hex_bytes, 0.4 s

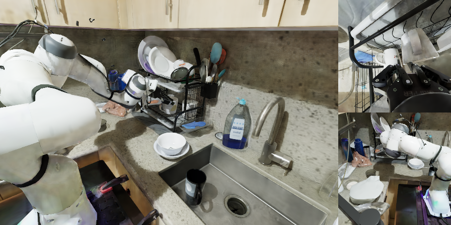R 29 397 1018, 79 56 25, -19 -18 97, 33. Camera 554, 1 42 91, 100 -3 0

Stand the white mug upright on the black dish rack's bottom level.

7B180B7C8803800800A2C
